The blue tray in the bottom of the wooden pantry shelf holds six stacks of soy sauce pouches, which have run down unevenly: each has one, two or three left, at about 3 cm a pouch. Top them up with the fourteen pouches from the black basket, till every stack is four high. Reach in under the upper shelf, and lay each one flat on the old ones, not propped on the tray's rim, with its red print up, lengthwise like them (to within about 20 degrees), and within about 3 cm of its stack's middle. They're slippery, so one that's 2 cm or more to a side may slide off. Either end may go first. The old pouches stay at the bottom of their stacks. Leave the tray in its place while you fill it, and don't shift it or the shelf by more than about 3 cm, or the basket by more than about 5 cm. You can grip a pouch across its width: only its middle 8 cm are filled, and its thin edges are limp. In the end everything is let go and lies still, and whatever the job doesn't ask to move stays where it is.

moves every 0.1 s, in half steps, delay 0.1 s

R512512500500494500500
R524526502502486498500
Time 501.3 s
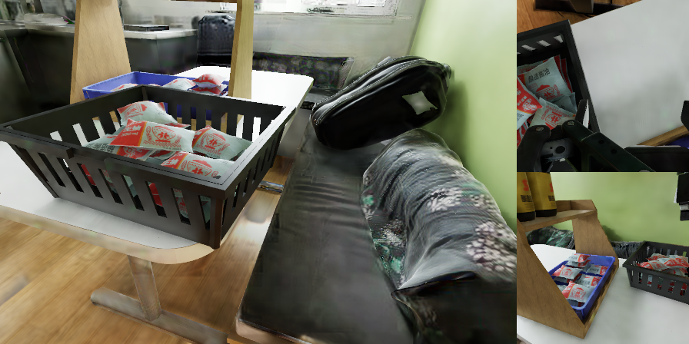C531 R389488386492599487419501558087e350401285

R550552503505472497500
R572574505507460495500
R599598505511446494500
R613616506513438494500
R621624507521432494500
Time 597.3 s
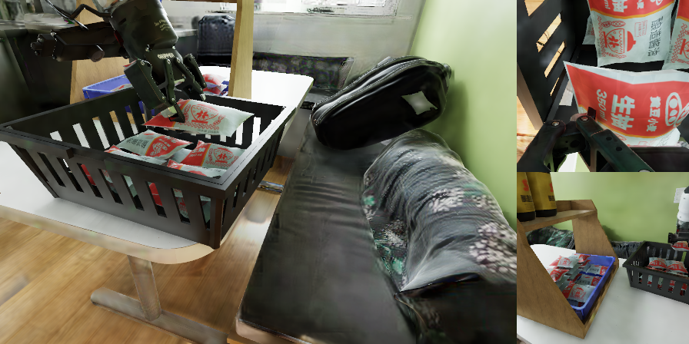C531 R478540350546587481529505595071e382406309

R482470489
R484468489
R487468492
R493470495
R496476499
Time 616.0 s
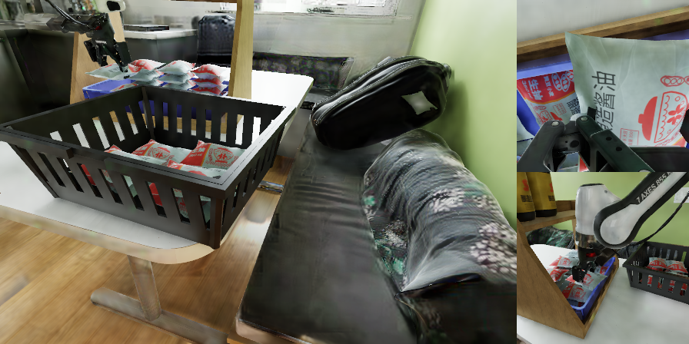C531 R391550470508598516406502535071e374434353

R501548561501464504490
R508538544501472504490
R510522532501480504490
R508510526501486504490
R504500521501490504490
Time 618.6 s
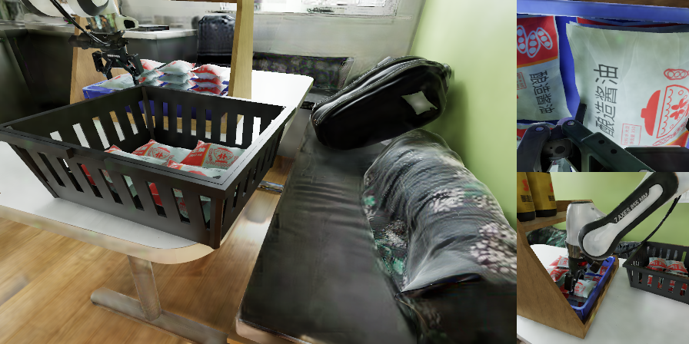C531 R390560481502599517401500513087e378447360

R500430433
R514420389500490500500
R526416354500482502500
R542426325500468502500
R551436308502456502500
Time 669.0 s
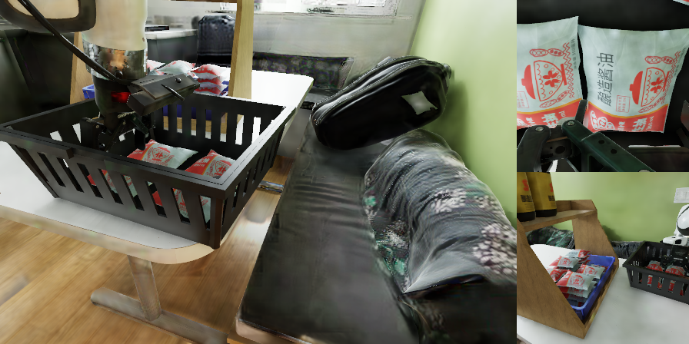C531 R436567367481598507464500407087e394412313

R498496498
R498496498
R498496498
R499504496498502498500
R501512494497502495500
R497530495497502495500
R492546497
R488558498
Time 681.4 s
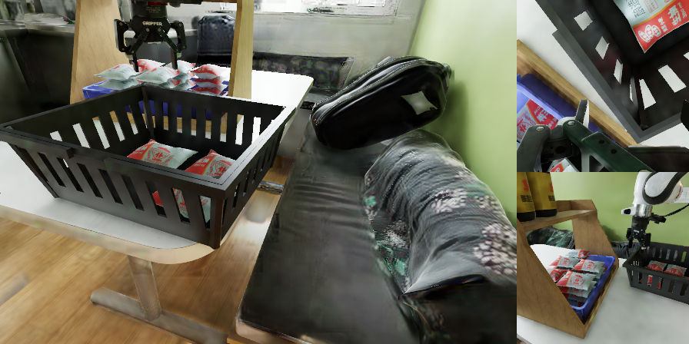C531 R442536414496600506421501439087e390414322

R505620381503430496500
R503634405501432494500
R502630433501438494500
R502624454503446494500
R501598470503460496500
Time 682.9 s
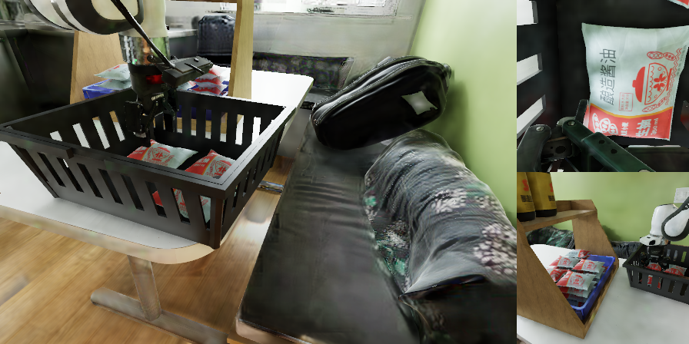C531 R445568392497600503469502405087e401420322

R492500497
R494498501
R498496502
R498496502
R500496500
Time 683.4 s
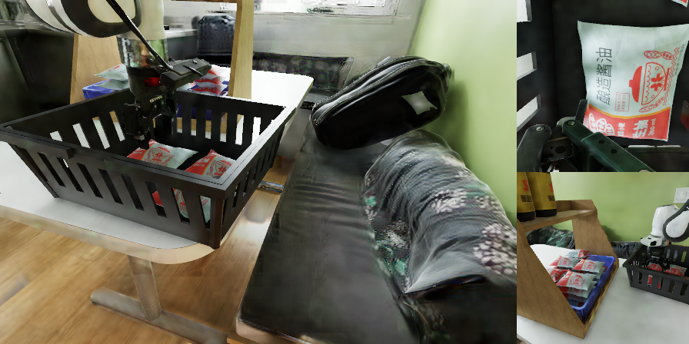C531 R445568391497600504469503405087e401420322

R500496500
R500496500
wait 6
R500506498494502497500
R503510496491502492500
R505528497491502492500
R505544497491500494500
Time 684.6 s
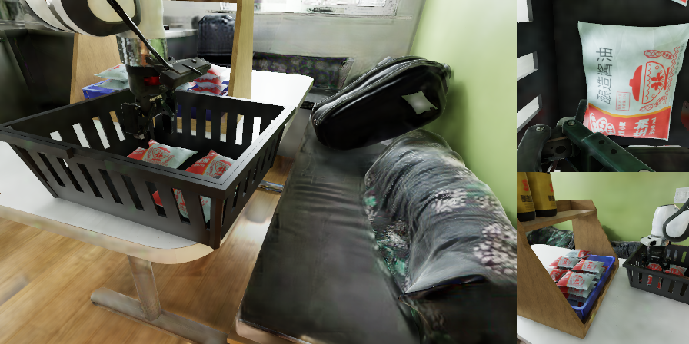C531 R445568391498600503468502405087e401420322

R506556499493500495500
R508566501495500495500
R513564506
R514560511
R516550513
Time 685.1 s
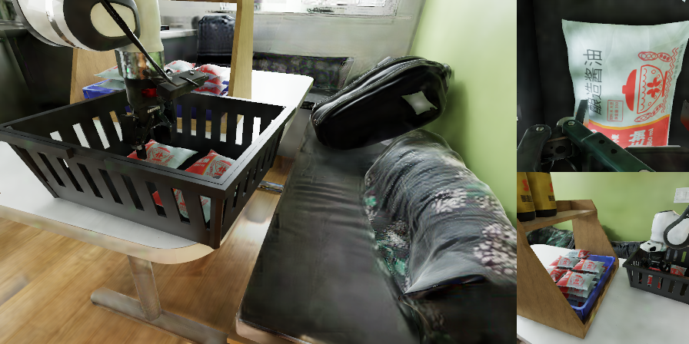C531 R443575389498600500468500405087e402423325

R518540513
R516534511
R515532509
R513530508
R513528506
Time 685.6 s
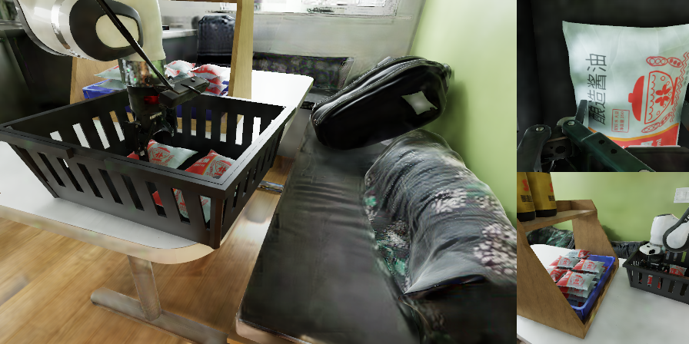C531 R444578390499600501468500405087e404425327

R511528506
R511526506
R511524506
R509522504
R508516503498500500460
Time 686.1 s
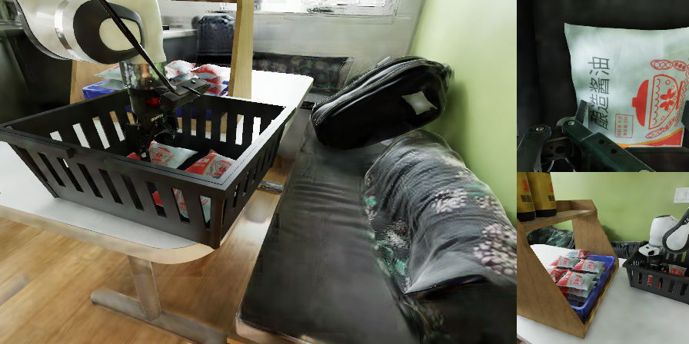C531 R444580391500600500468500405087e404426328

R505508505500500500460
R506498503500500500460
R500498498500500500460
R499498496500500500460
R499498496500500500460
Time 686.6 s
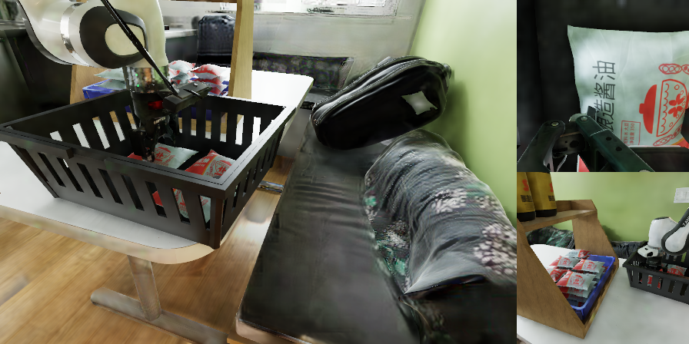C531 R445581391501600500468500405071e405427328

R499484496500500500460
R499470496
R499440496
R499408496
R499362496
R497324493
R492304488
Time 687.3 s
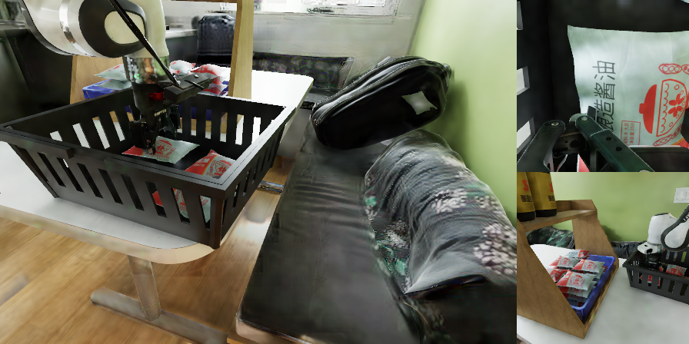C531 R447572393501600500467500406071e401423325

R487300481
R480322476
R474346473
R472382473
R472408475
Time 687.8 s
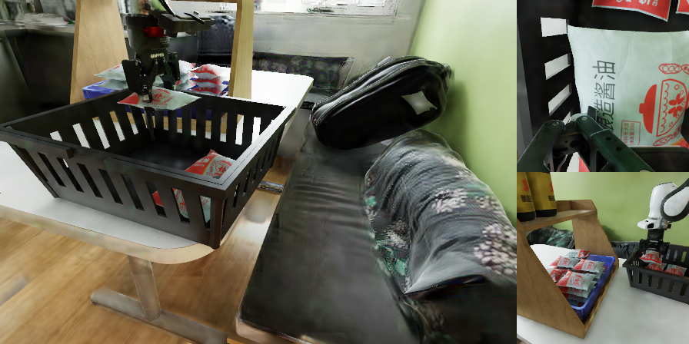C531 R449546394503600500467501406071e391412317

R474438475499496506490
R476458477499496506490
R477470480501496506490
R477474484501498506490
R478474484
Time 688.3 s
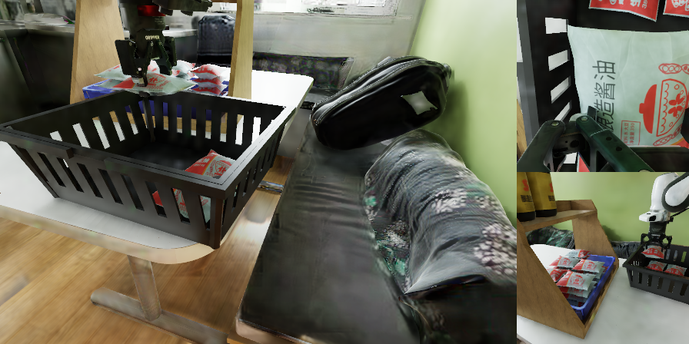C531 R448540393502600499467500406071e386409314

R478472486
R484472487
R488476490
R493484493
R496494497
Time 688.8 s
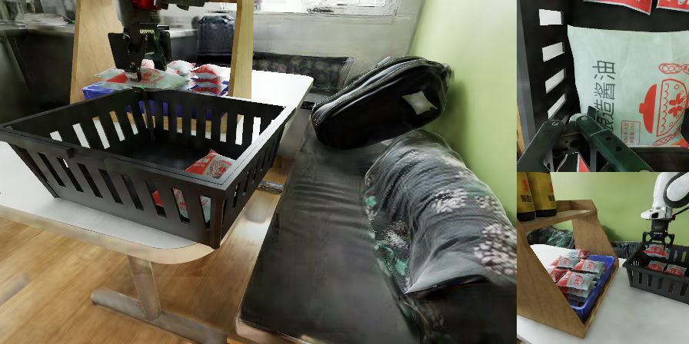C531 R446537391500600499468499405071e383408313

hold
R502506502
R504506503
R505506505
R505504507
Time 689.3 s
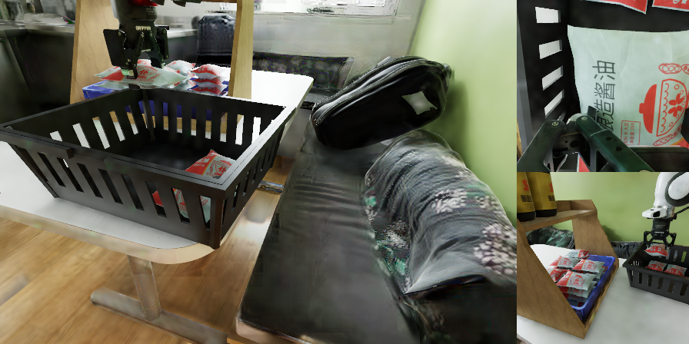C531 R445536390500600499468499405071e382407312

R505504507
R503504507
R505504507
R505504507
R505502507
R505500507
R503500505
hold
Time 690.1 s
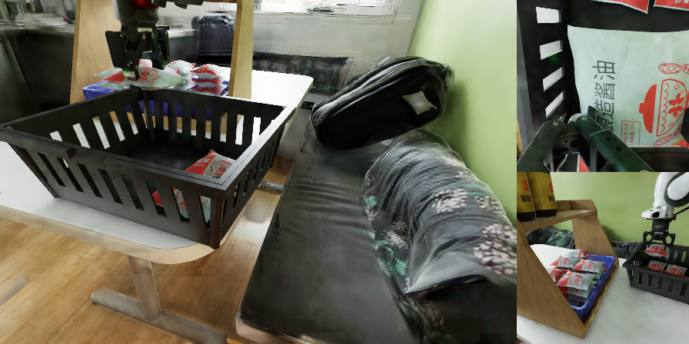C531 R445537391500600499468499405071e383408312

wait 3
R501500516500506498490
R502500533500512500490
R506500568502528502490
R507502597501540504490
R509504630501554506490
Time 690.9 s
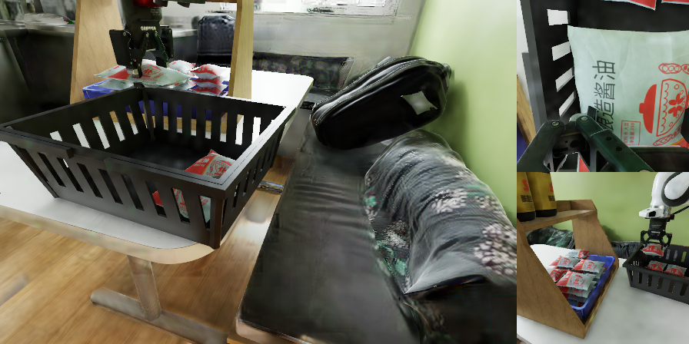C531 R446536398499600502458502409071e386410315

R512508650501564508490
R517514664499570508490
R523520669499572508490
R526528671499574506490
R528534672499576506490
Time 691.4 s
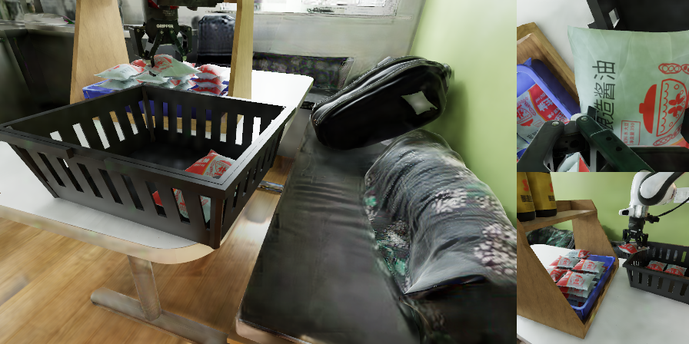C531 R446536424496600507428502431071e394419326

R531544670499576504490
R531554668499576504490
R529564654500570502490
R528574639500566500490
R528586617500562500490
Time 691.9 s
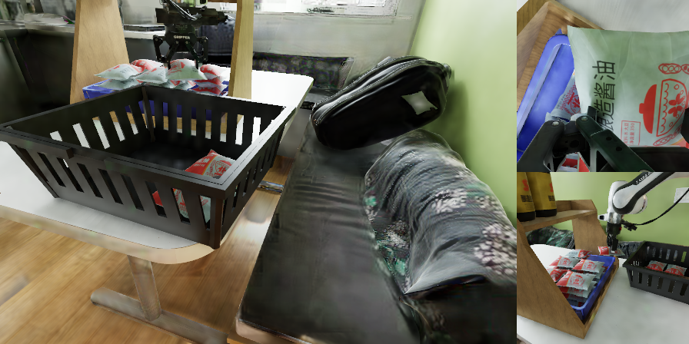C531 R449545455495599514403499474071e400440345

R527594600500558498490
R523590575500550498490
R520584556501544496490
R517562542501534496490
R514546533501528494490
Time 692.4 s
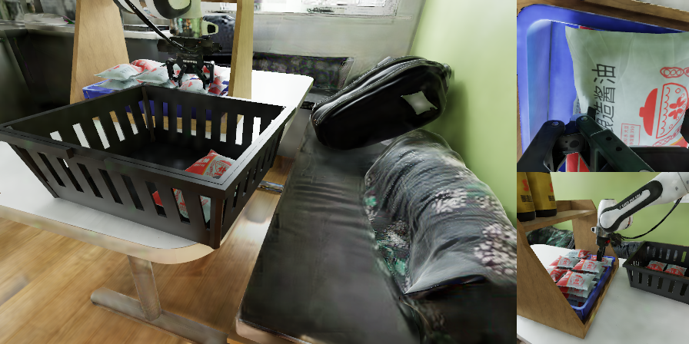C531 R451560467498599515400498502071e401457355

R510534522501518494490
R509528516501514496490
R508516514501508496490
R508504512501506496490
R506496513501504494490
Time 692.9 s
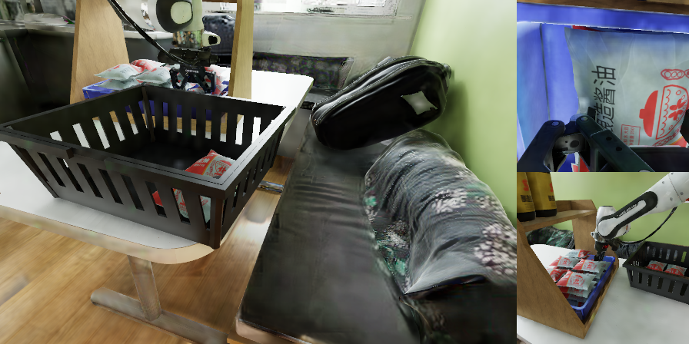C531 R452567469499599516401498511071e401464357

R504494511501504494490
R504494511501504494516
R503496509499504496516
R503496507499502496516
R503498505499502496510
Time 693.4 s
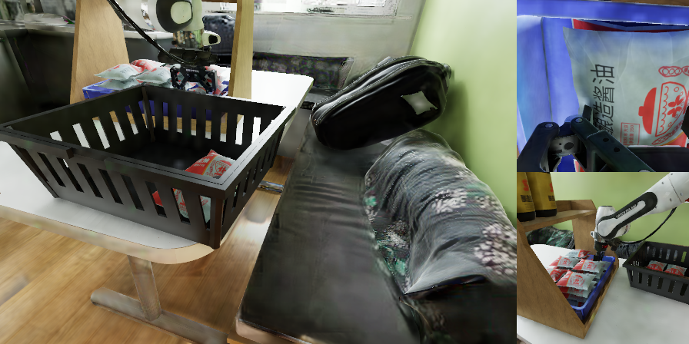C531 R452566470501599517401499512082e401464358

R500506498
R499512492
R500514490
R502512490
R501506494
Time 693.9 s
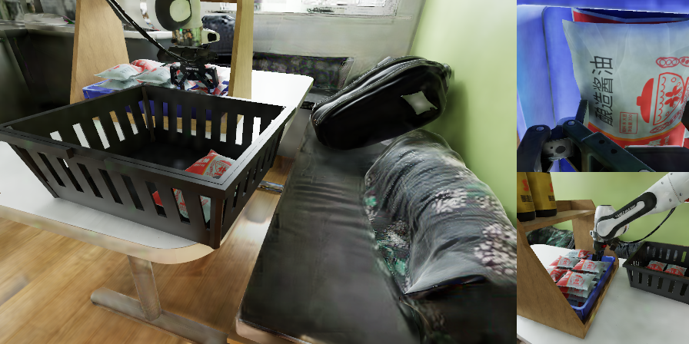C531 R453566471502599516401500513087e400465358

R499502496
hold
hold
hold
hold
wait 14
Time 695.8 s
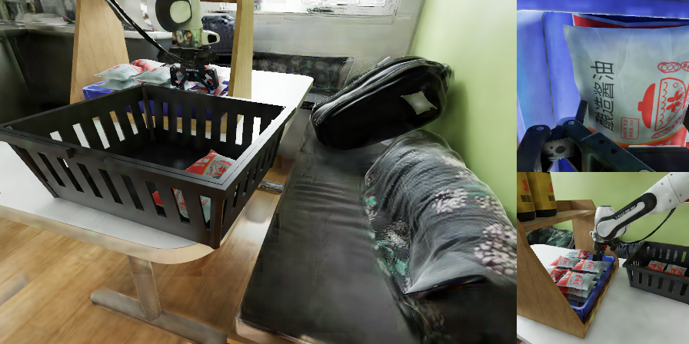C531 R453566471502599516401500513087e400465358

hold
hold
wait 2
R501484496500506500500
R499468492500512502500
R499434482500526502500
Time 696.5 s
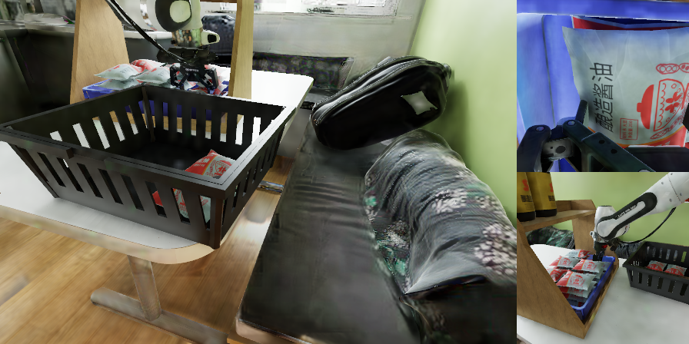C531 R453565470502599516401500515087e400462357

R499406471498536502500
R505380438496552501500
R510366408493562503500
R521376370493572503500
R526390344493576505500
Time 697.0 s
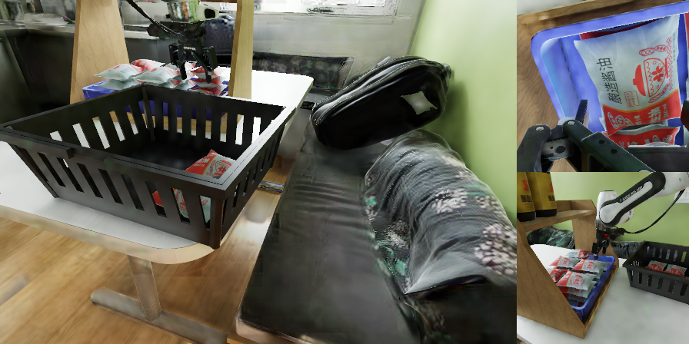C531 R455548465506599515408500540087e398449353

R531416325495578507500
R533438315497578508500
R537458314501580508500
R541470316503580509500
R544486323505580507500
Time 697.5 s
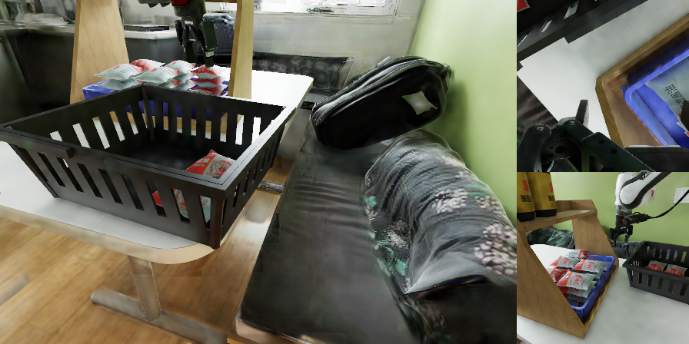C531 R465533434511599505438503578087e393427339

R545496329507578507500
R545516337507578505500
R546532344509578506500
R546560358509580504500
R544584370509580504500
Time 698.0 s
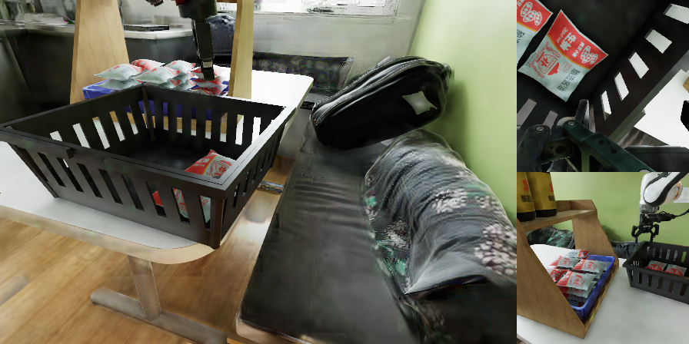C531 R475535400509600499482503598087e391418328

R537612395510578502500
R533630419510576502500
R531632451508568501500
R532628471506560501500
R532602490506546499500
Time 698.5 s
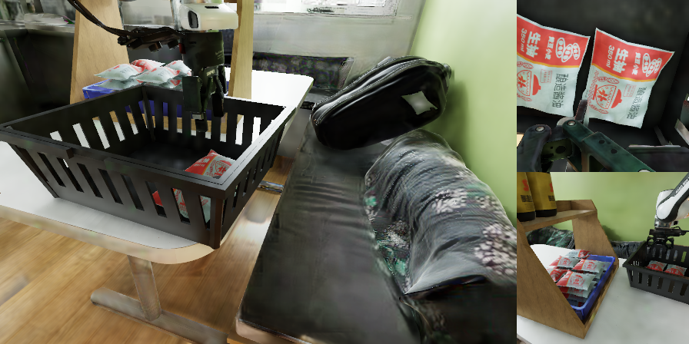C531 R478555379506600498527501596087e395420327

R533580500507534497500
R531546508505522497500
R532522512505514497500
R532508516505510497500
R534502516507508497500
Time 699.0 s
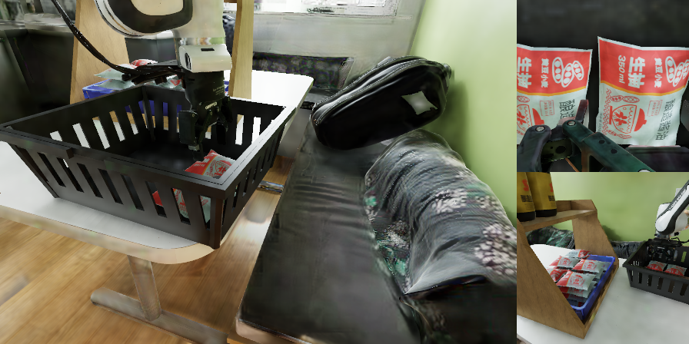C531 R478567376505600497542501591087e399425332

R532504516505506497500
R530504514505506497500
R526506513
R519508509
R511508506
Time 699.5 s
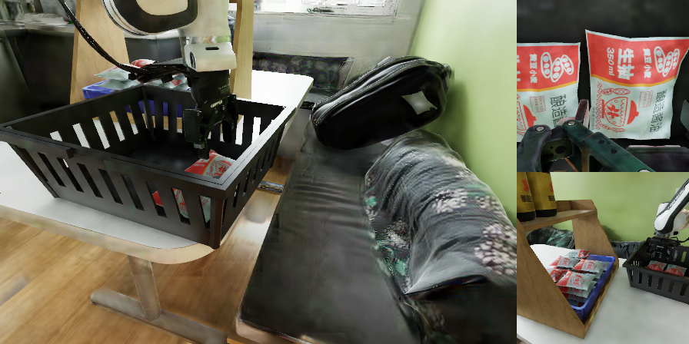C531 R482566377506600499545499589087e400426333

R503506505
hold
hold
R496494499
R496494499
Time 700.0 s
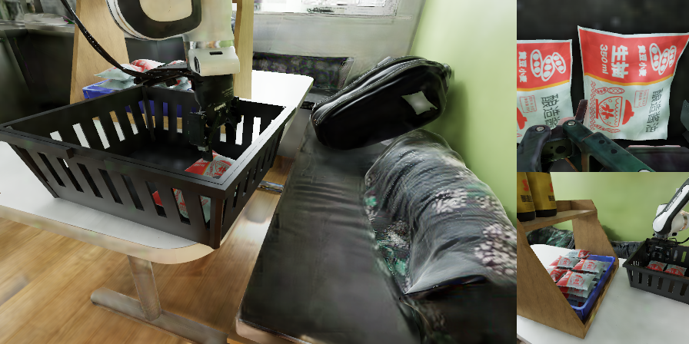C531 R483568378506600499545498589087e401428334

R496496497
R496496497
R496496497
R496496497
R496496497
R498502498498500500500
R500510498494502497500
R502526498494502497500
R502544498
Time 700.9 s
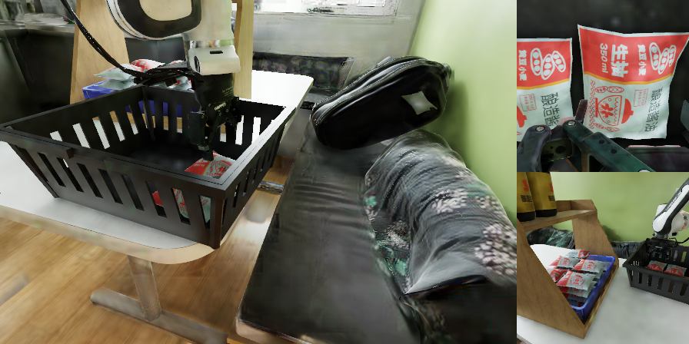C531 R483567378507600498544499590087e401428334

R505558497
R507566495
R508564499
R509558504
R511546508
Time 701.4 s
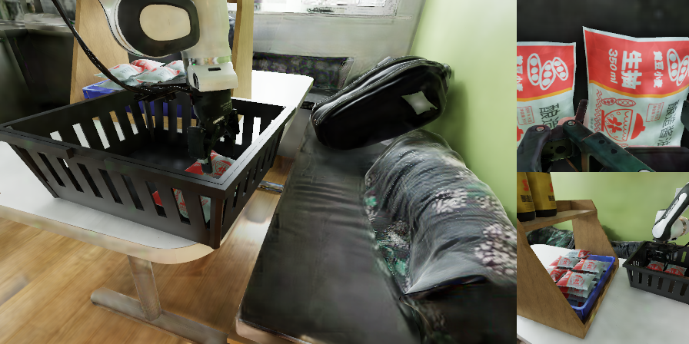C531 R482575376507600496544500590087e402431337

R510536512
R508528510
R507526507
R505522507
R505522507
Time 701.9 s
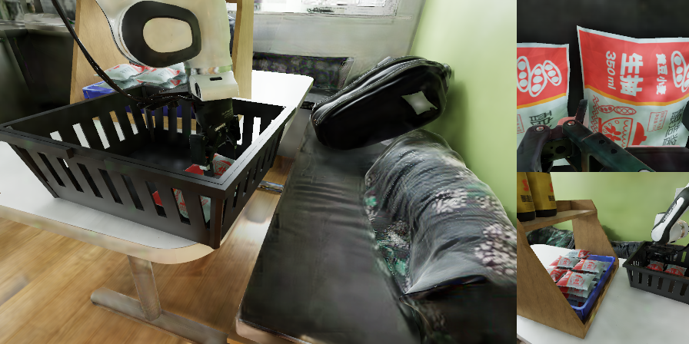C531 R483578377508600496544500590087e403434339

R503520507
R503518505
R503516505
R506508503
R506502503502502500460
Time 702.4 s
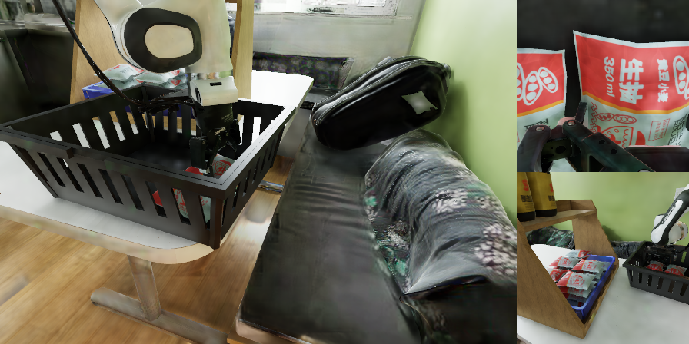C531 R483580377508600496545500589087e404435339

R504498503500500500460
R502496502500500500460
R496498497500500500460
R494500497498500502460
R494500497498500502460
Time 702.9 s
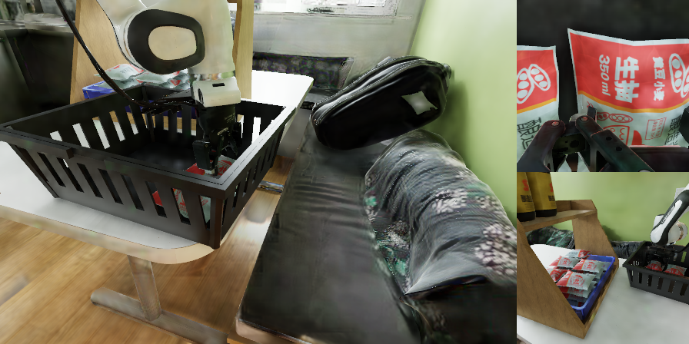C531 R484580378508600497546499589071e405436339

R494486497498500502460
R494472497
R494442497
R494410497
R496366497
R497328495
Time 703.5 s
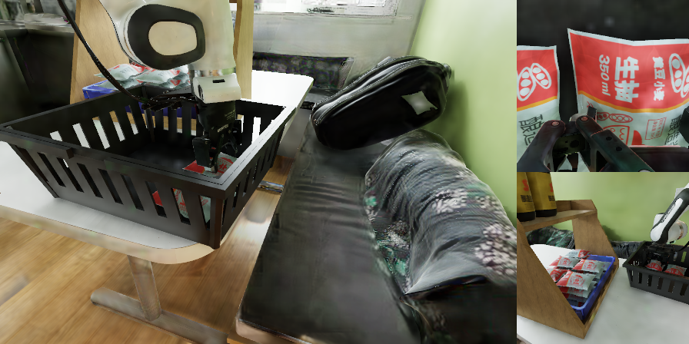C531 R484577378507600497546499589071e404434337

R492312490
R486308487
R480332484
R477356482
R475392479
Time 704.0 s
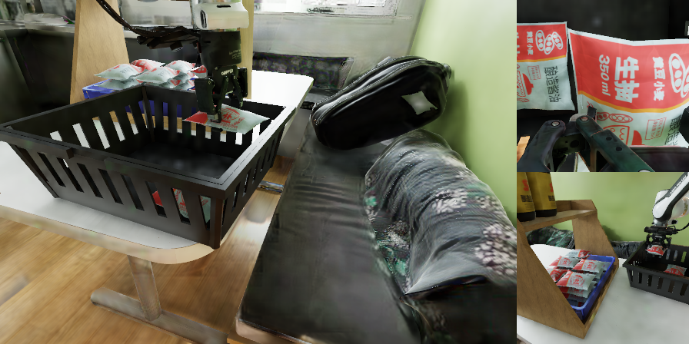C531 R487549380508600497546499589071e396422330

R477416480
R479446482
R481464482
R483474483
R485478483
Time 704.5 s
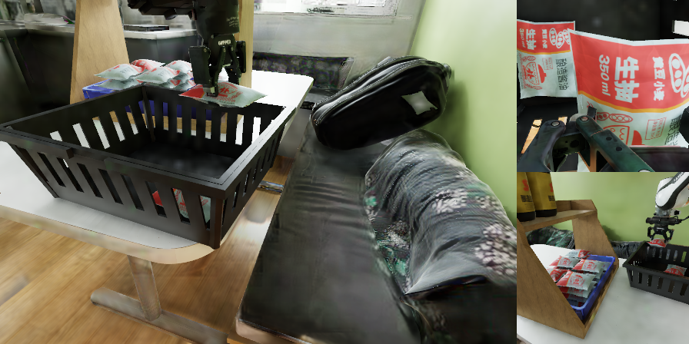C531 R486539379507600497546499589071e393417325

R486476485
R486474485
R488476490
R489480492
R493488495
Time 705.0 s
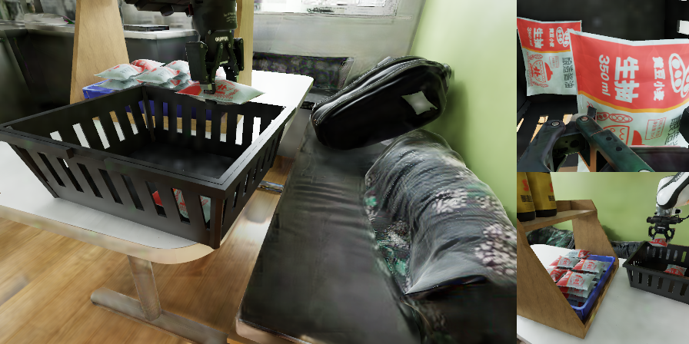C531 R484537378507600496546500589071e391416324

R496498497
hold
R502506500
R504506503
R505504505
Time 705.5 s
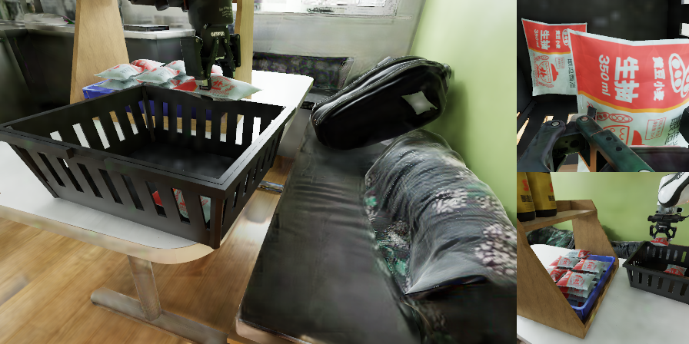C531 R483536377507600496546501589071e390415323

R505504505
R505504505
R508504503
R508504503
R508504503
R508502503
R507502505
R507500505
R506500503
R504500503
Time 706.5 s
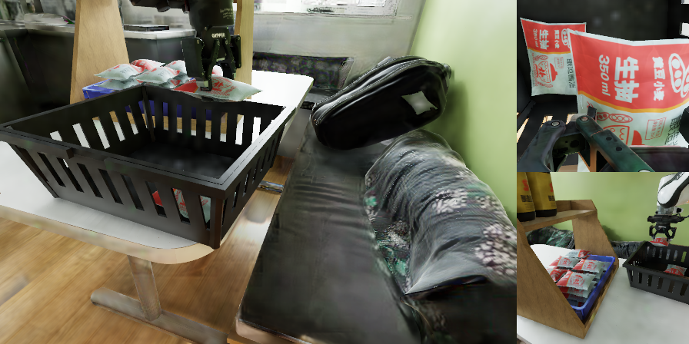C531 R483537377507600495546501589071e390415324

hold
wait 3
R494500513502492500490
R489500528502486500490
R478500555500470498490
R470500578500456498490
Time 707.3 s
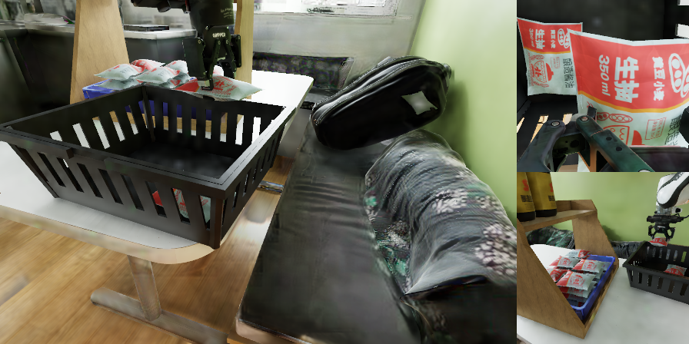C531 R483536380508600496543500590071e390415324

R461500605498440498490
R454502622498430498490
R454502632498422498490
R455504636498418498490
R457506637498418498490
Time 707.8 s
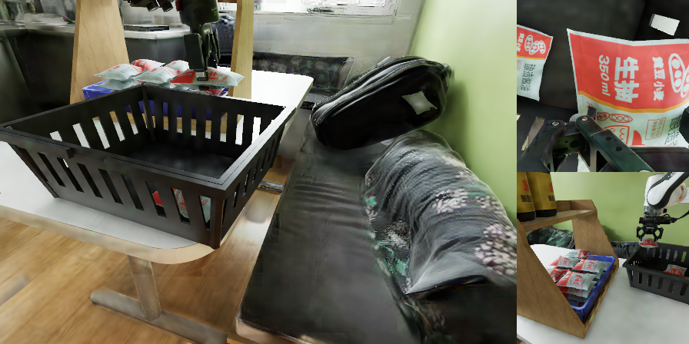C531 R475536400510600500508499600071e389417329

R459508637499418496490
R459510637499418496490
R461510639499416496490
R461514641498416498490
R461516641498416498490
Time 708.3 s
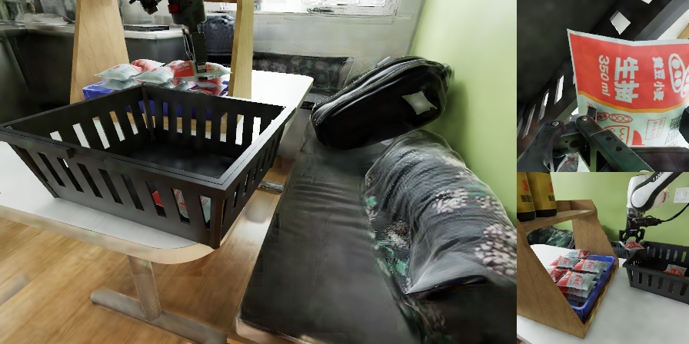C531 R465537425511599506459499591071e391423336

R461522639498418498490
R461526639498418498490
R463534638498418498490
R465540638498418500490
R474552625498422500490
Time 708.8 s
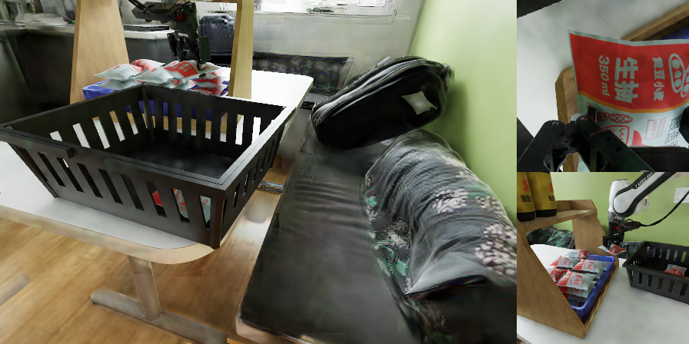C531 R456542451509599512420500560071e394435346

R482562613500426500490
R495568584500438500490
R504570560500448500490
R509554538500460500490
R510538526500468502490
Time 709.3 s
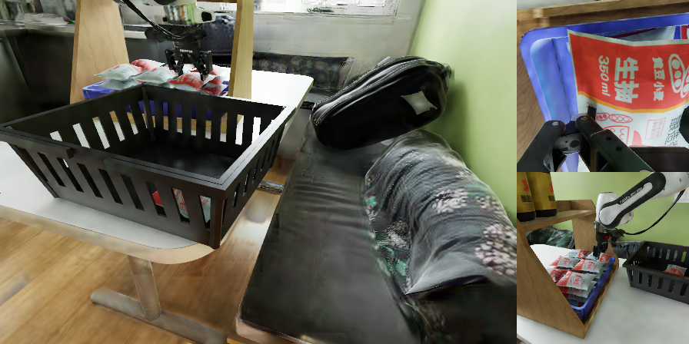C531 R452554467504599515403500526071e398452355

R505520519500476502490
R501508516500482502490
R498500512500486502490
R494498509500490502490
R493498507498492502490
